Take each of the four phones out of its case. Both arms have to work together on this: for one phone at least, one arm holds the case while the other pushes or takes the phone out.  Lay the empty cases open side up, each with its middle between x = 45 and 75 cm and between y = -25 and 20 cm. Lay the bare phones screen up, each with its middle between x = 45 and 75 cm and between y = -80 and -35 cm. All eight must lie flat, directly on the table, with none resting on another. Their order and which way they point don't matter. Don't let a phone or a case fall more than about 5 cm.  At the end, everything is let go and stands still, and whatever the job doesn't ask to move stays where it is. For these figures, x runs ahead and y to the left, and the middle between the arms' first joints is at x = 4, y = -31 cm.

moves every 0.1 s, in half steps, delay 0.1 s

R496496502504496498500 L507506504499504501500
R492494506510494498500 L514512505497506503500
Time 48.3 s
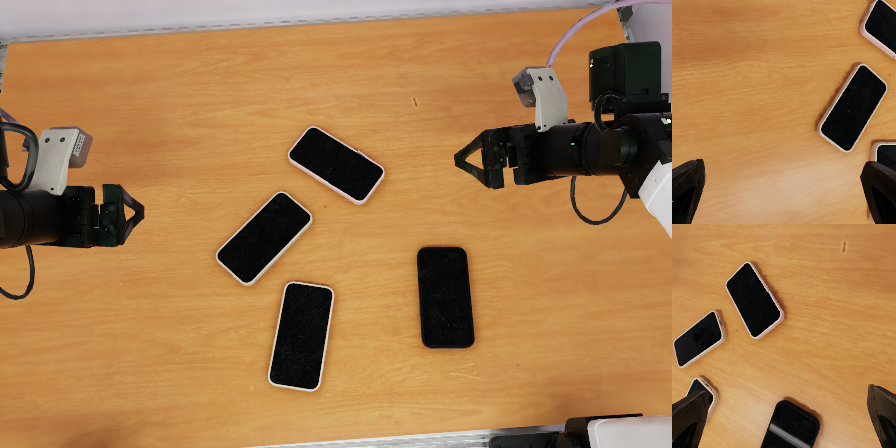C570 R547664331447577537584540537093 L426664315527589538596475491093

R482486510523486497500 L531526513495514509500
R476478516534478493500 L547538520490522513500
R465470519544470492500 L561546525490530516500
R457460519552466492500 L563546532493532519500
R454452520559464490500 L563536535499534521500
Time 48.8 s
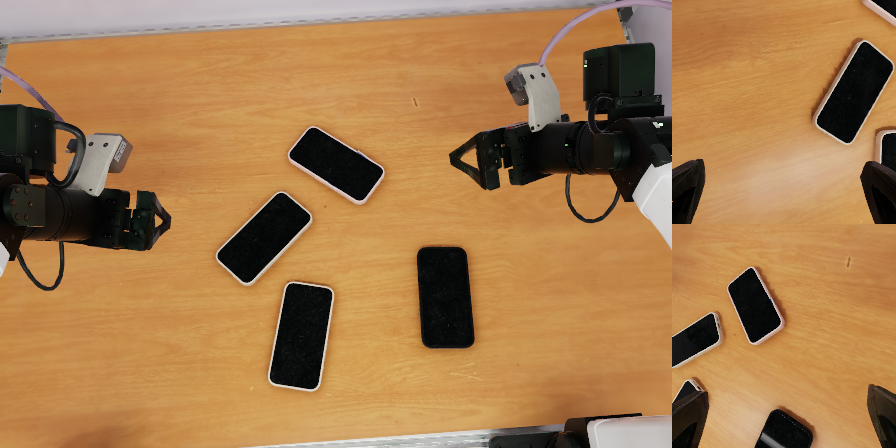C570 R544663334446574541581532549093 L435674316525594524596479482093

R454448517562464490500 L566530538502536521500
R452444518562464490500 L567530534503536523500
R454444517562464490500 L567532531502536521500
R452446515563466489460 L569534527502536521500
R452446510565466490460 L569534524502536521500
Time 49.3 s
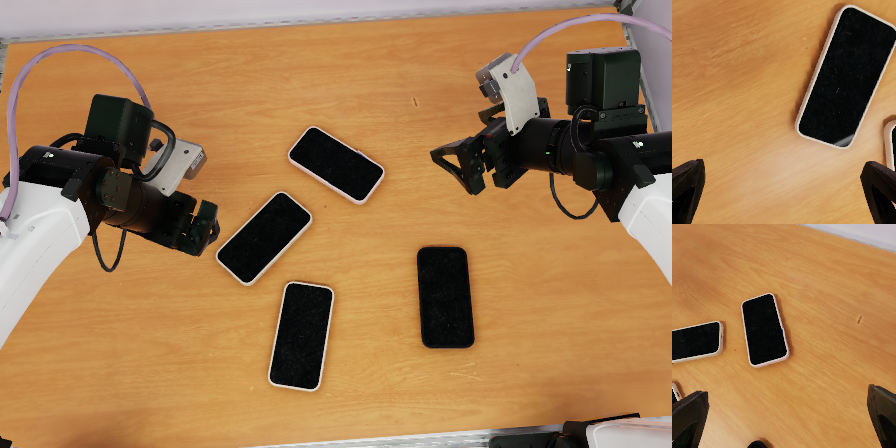C570 R537658337441563550570510570079 L449683318518597514592488461093

R452444507565466490460 L570534519503536523500
R452440507566468491460 L572534514505536521500
R452438504569470491460 L567532511503534520500
R450438500569470491470 L562530510505534518500
R452436496569470491488 L547520512506526514500
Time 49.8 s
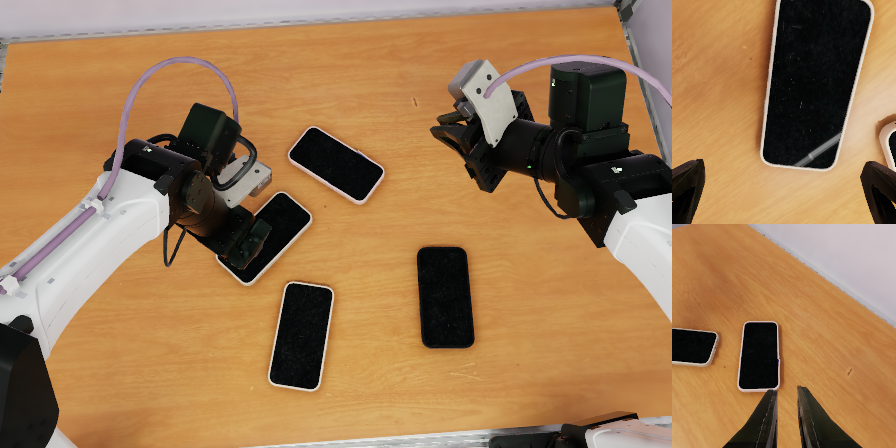C570 R529654337435551556557484581002 L462692317508599507582497443093

R453432497569472491500 L533510512506520511500
R455434493571472493500 L519498515506512506500
R454434487571474493500 L510492518509508503500
R456434483571474493500 L507492515507506501500
R456430480571476495500 L506492511504506501500
